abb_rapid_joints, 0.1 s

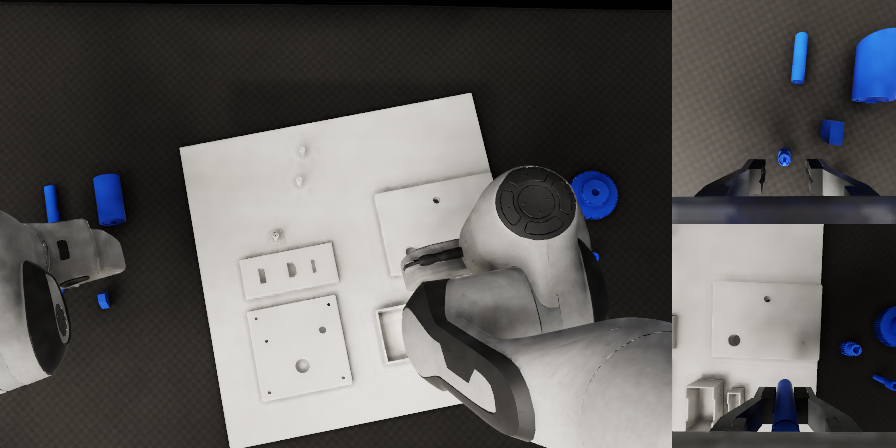R joints 18 16 -3 -142 3 157 43, 456 -138 80, -2 0 -100, 23 -97 0, 15. L joints 14 23 2 -144 -4 166 48, 438 378 37, 0 0 -100, 28 -96 0, 35. Camera 276 35 1121, 21 0 -98, 0 -100 0
T_ROB_R: MoveAbsJ [17.7,16.4,-3.3,-142.2,3.1,157.4,43.4], vmax, fine, tool0;
T_ROB_R: g_MoveTo 14.8;
T_ROB_L: MoveAbsJ [13.6,22.6,2.2,-143.6,-4.0,165.9,48.0], vmax, fine, tool0;
T_ROB_L: g_MoveTo 35.4;

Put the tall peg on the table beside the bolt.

T_ROB_R: MoveAbsJ [11.8,15.0,-5.7,-150.7,6.2,165.4,41.1], vmax, fine, tool0;
T_ROB_R: g_MoveTo 0.0;
T_ROB_L: g_MoveTo 35.5;
